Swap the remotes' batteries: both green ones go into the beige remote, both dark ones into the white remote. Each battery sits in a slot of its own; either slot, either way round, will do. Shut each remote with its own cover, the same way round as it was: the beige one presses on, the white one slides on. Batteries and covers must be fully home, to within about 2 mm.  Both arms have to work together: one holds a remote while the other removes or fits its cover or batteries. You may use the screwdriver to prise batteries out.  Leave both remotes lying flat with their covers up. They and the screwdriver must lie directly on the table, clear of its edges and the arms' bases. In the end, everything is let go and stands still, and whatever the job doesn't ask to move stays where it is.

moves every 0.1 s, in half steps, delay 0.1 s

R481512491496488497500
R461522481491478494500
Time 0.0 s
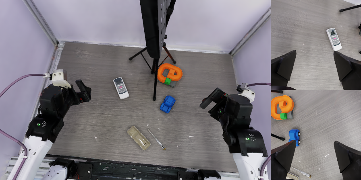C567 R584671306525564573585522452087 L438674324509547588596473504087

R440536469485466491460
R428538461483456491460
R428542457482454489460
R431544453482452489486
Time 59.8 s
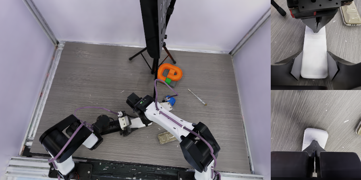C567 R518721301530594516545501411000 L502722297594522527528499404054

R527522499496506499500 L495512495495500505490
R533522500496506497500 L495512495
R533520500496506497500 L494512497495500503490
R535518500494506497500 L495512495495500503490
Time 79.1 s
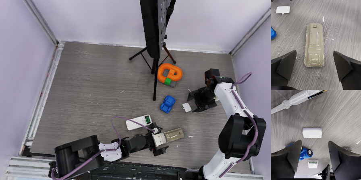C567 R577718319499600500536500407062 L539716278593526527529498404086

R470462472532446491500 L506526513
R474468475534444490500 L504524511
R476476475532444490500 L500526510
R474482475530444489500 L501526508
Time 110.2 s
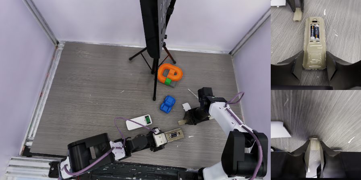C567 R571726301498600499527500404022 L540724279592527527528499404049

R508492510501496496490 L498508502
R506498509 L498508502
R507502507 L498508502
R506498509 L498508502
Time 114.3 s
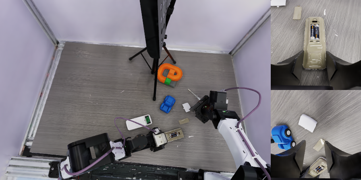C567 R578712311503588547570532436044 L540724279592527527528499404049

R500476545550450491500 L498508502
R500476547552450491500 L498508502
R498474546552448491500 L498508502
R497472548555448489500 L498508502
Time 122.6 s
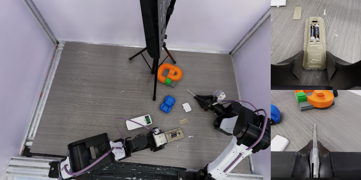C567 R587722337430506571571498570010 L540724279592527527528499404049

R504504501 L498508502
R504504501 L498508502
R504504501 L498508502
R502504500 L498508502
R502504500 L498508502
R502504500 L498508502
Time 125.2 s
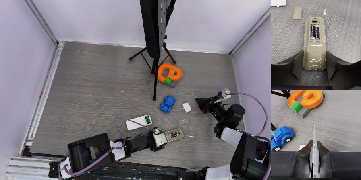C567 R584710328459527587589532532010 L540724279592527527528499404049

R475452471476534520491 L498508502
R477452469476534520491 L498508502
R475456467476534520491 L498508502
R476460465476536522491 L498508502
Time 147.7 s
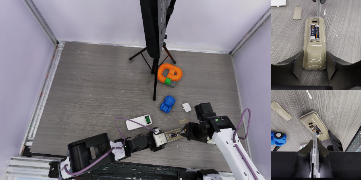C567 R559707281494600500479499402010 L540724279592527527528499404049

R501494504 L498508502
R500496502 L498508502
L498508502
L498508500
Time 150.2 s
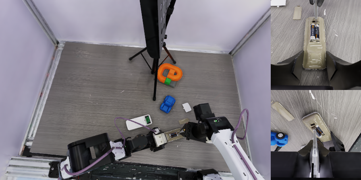C567 R559709282495600503478501402010 L540724279592527527528499404049

R499500496 L498508502
L498508502
L498508500
L498508502
L498508502
L498508500
L498508500
L498508502
R501502496 L498508502
R503504496 L498508502
R503506496 L498508502
R503508496 L498508500
R500508498 L498508500
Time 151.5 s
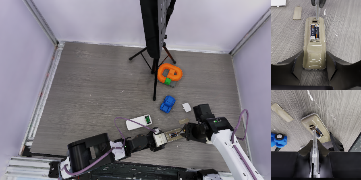C567 R559709281495600502478501402010 L540724279592527527528499404049

R498508500 L498508502
R500506502 L498508502
R500506502 L498508502
R503508505498500514491 L498508502
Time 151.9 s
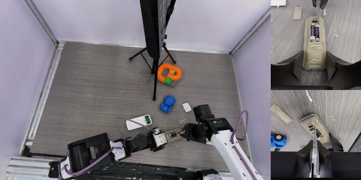C567 R559710280495600502478501402010 L540724279592527527528499404049

R507508505493500525491 L498508500
R511510506492498535491 L498508502
R511512506491494539491 L498508502
R506510503493492527491 L498508502
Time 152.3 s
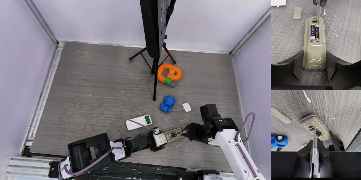C567 R560710281483599499475495403010 L540724279592527527528499404049

R506512503495490528491 L498508500
R508512503495490528491 L498508500
R508512503494492523491 L498508502
R508514503493492527491 L498508502
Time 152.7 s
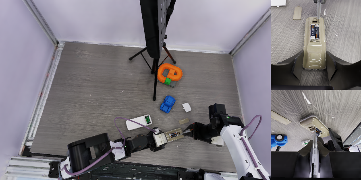C567 R562711281469595496477489403010 L540724279592527527528499404049

R508514503493492529491 L498508502
R508512503494492523491 L498508500
R502512502495494515491 L498508502
R502508502499492504491 L498508502
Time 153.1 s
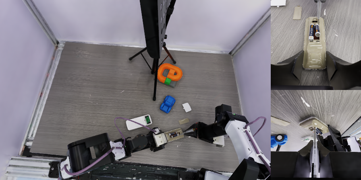C567 R563712281455589493478482404010 L540724279592527527528499404049

R504506503500494498491 L498508502
R506508503500494498491 L498508502
R506508503 L498508502
R506508503 L498508500
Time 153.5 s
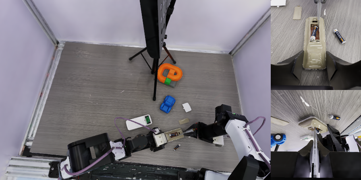C567 R563712281454588493480482404010 L540724279592527527528499404049

R508506503 L498508502
R508506503 L498508502
R508504503499500494491 L498508502
R508504503499500494491 L498508500
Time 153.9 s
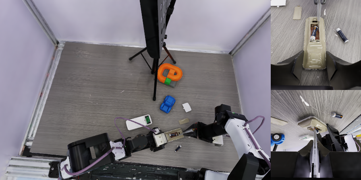C567 R562712281452587492482481403010 L540724279592527527528499404049

R508504503501500494491 L498508502
R508504503501500494491 L498508502
R508504503501500494491 L498508502
R508504503 L498508500
R508504503 L498508502
R508504503 L498508502
R508504503 L498508502
R504500501500500498491 L498508500
R500498498500500502491 L498508500
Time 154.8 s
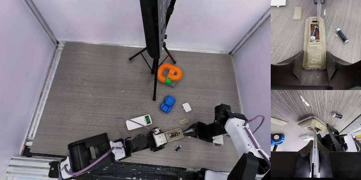C567 R563712281453588491483481403010 L540724279592527527528499404049

R502492498 L498508502
R504488499 L498508502
R506482499 L498508502
R504478499 L498508500
R500472498499502506491 L498508502
R502470498499502508491 L498508500
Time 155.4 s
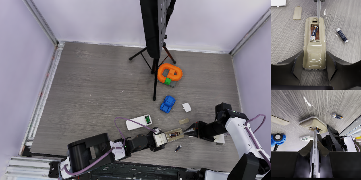C567 R564711282455589491483482403010 L540724279592527527528499404049

R503468496499502508491 L496508499
R503466496501504508491 L496508499
R501458496501502508491 L496508499
R497450495500502510491 L496508499
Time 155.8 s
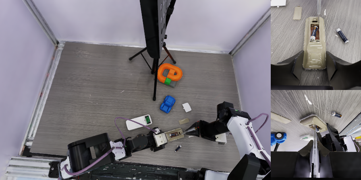C567 R565709282456589491483481403010 L540724279592528527528499404049

R484444499505486507491 L496508499
R465438502509470508491 L496508499
R446440505512458510491 L496508499
R434446505512452510491 L496508499
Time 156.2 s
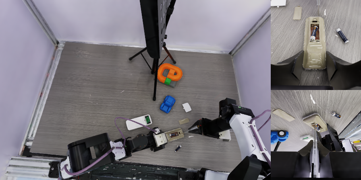C567 R567705284463592490489485402010 L540724279592528527528499404049

R432458504508450512491 L496508499
R432464504506450511491 L496508499
R434468507506450511491 L496508499
R434470505506450511491 L496508499
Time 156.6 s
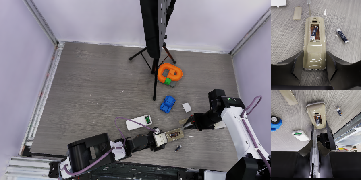C567 R560702288471595487515492401010 L540724279592528527528499404049

R434470505506450509491 L496508499
R435472503505450509491 L496508499
R437474503505450509491 L496508499
R437476503505450509491 L496508499
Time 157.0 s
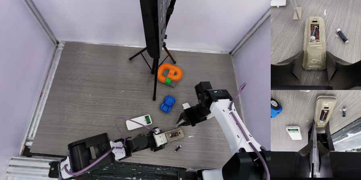C567 R553700292478597487540496408010 L540724279592528527528499404049

R439478501505448507491 L496508499
R439478501503448507491 L496508499
R439480499503448507491 L496508499
R441482500503448505491 L496508499
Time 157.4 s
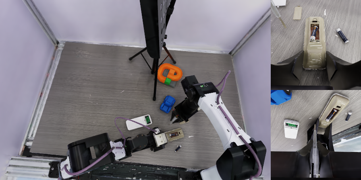C567 R546699295486598488562499421010 L540724279592528527528499404049

R443484498501446504491 L496508499
R443484498501446504491 L496508499
R457486492497460508491 L496508499
R461488489497464508491 L496508499
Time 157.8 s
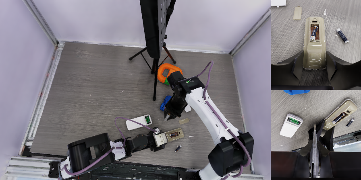C567 R538698299494599492579500439010 L540724279592528527528499404049

R466488486495468507491 L496508499
R461488489497466506491 L496508499
R464488487494472509491 L496508499
R468492484492476509491 L496508499
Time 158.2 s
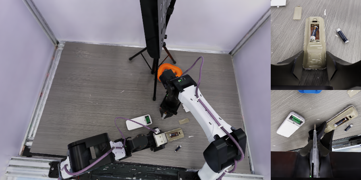C567 R535698301498600495588499452010 L540724279592528527528499404049

R475492483492478509491 L496508499
R472494485494478509491 L496508499
R466496484494476509491 L496508499
R466496486494476509491 L496508499
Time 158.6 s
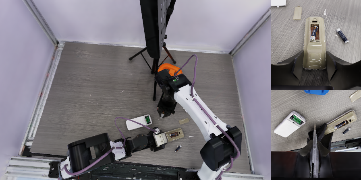C567 R533699302501600496592497460010 L540724279592528527528499404049

R470494488494482511491 L496508499
R476492488492488513491 L496508499
R480490486492492513491 L496508499
R480490484492494513491 L496508499
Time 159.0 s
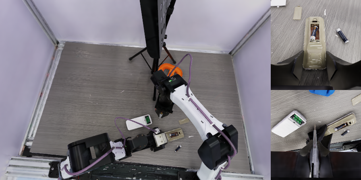C567 R532699302503600498594496467010 L540724279592528527528499404049

R480490484490494512491 L496508499
R479492482489496514491 L496508499
R479492482489496514491 L496508499
R481494480490498512491 L496508499
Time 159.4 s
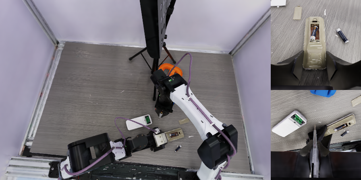C567 R531699303503600498595497469010 L540724279592528527528499404049

R485494483492498511491 L496508499
R488496488495500507491 L496508499
R491496492 L496508499
R496498497 L496508499
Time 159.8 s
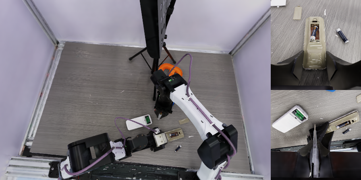C567 R530698301499600494595499470010 L540724279592528527528499404049

L496508499
L496508499
L496508499
L496508499
L498502500500500502531
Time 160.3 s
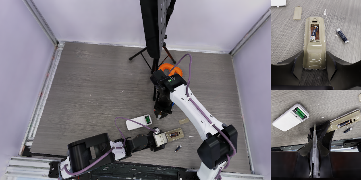C567 R529698300498600493595500470010 L540724279592528527528499404049

L500496500500500500531
L500496500500500500530
L500500500500500500505
hold
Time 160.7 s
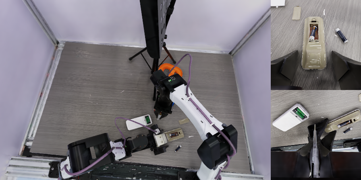C567 R529698300498600493595500470010 L540724278592528526528499404078

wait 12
L500496500
L500494500
L500494500
L500494500
L500494500
L500494500
L500478502
L499462504
L499448504
L501432504
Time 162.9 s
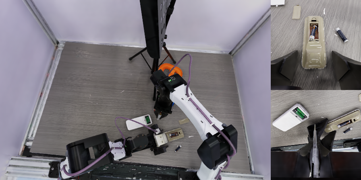C567 R529698300498600493595500470010 L540724278592531526528499404079

L508416503501500492500
L514402502504500487500
L522402504505500481500
L530404505508502475500
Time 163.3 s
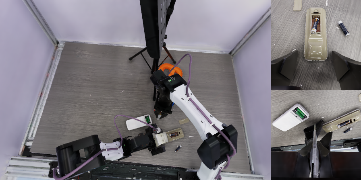C567 R529698300498600493595500470010 L535724278587541527530499405079

L518400503510504467500
L498398500510504465500
L471396505511506463507
L455394512513506462507
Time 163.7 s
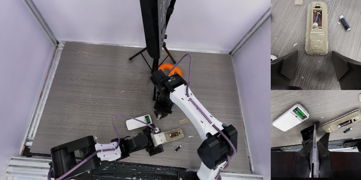C567 R529698300498600493595500470010 L531724278585544528531499405080

L471392517513508460505
L475392526516510458500
L478390531516512456500
L480390535518512456500
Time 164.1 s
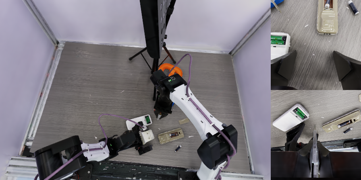C567 R529698300498600494595500470010 L518724280584545529534497406085

L476394542518512456500
L482396546522514457500
L486398546524516458500
L492402547525516460500
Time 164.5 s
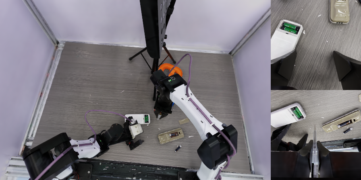C567 R529698300498600494595500470010 L507723285586543529535493406085

L501404543527516462500
L507408540529514464500
L512410537529512464500
L521410530530512467500
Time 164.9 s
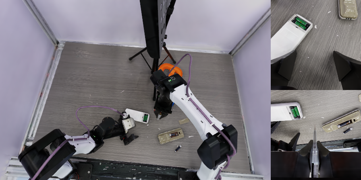C567 R529698300498600494595500470010 L501723290587541527534490406085

L523414531530512469500
L525416531532512469500
L524418535532510469500
L522422538532508471500
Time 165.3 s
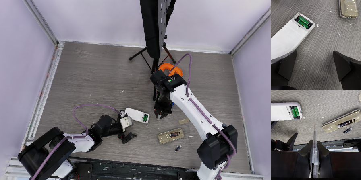C567 R529698300498600494595500470010 L499723292589539526532489406085

L522422538532508471500
L522424538531508473500
L522424536531506475500
L525424533531504475500
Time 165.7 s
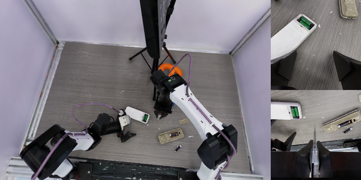C567 R529698300498600494595500470010 L499723293590536524530489405085

L527424531531504477500
L527424531531504477500
L527424531531504477500
L527424531531504477500
L527426531529504477500
L525426531529502477500
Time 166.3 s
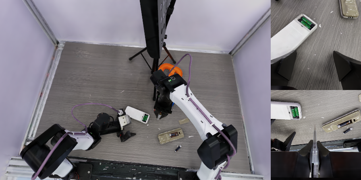C567 R529698300498600494595500470010 L498723293590536524530489405085

L528426527529504477500
L528428523528504479500
L527432521526504478500
L523440516524504480500
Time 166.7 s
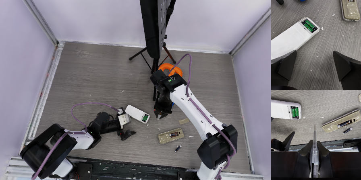C567 R529698300498600494595500470010 L499721295591534526530491405085

L518448511519504483500
L513460506515504486500
L509472504510502492500
L506484503507502495500
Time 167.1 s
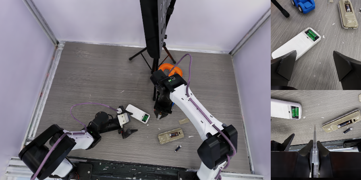C567 R529698300498600494595500470010 L501715297593526528529497404085

L502496500
hold
L498504498
L498506498
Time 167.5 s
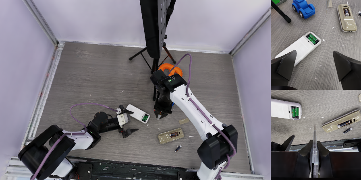C567 R529698300498600494595500470010 L501713298593523528529499404085

L498506500
L498506498
L498506498
L498506500
L498506500
L498504498
L500502514497516504500
L499500528497532504500
L501500541497546506500
L495514540494554509500
L495534503488546512500
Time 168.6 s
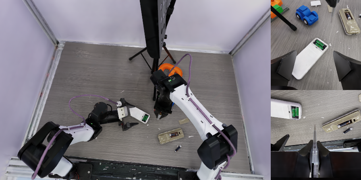C567 R529698300498600494595500470010 L502708306596521519518503402085

L494542489486548512500
L491542482484544511500
L491536494486542510500
L487530494486532508500
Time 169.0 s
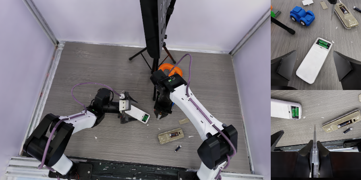C567 R529698300498600494595500470010 L503709311597525499498504400085

L487534483484528507500
L486538477482526507500
L489536484482526507500
L487532492484526507500
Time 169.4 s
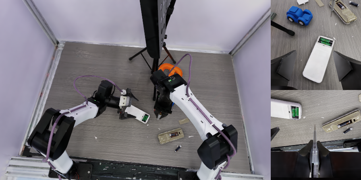C567 R529698300498600494595500470010 L503710313595527488486504401085

L488528490485526505500
L487528481483522505500
L485528471481516505500
L484526467479510502500
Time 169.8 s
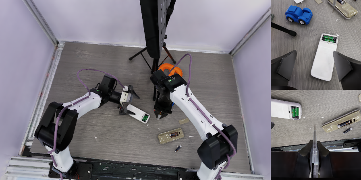C567 R529698300498600494595500470010 L503711316593530479476506403085

L487520469482506501500
L490516478484504499500
L491514480484502499500
L491514480484502499500
